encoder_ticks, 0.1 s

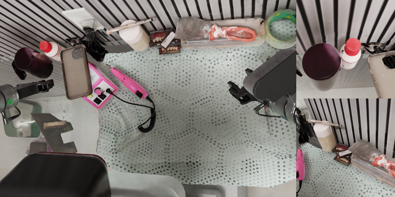R joints -2 108 -60 -124 -112 -106 150, 278 -217 148, 41 48 -78, 61 -78 -16, 41. L joints -5 -108 74 131 144 114 -200, 285 291 115, 37 -5 -93, 3 -100 7, 18. Camera 140 -201 855, 13 26 -96, 3 -96 -26
2022,3277,1366,637,772,846,3757,41,1990,819,2894,3543,3691,3340,-224,18

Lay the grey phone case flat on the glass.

2030,3285,1332,634,753,859,3770,40,1951,839,2927,3531,3695,3358,-285,18
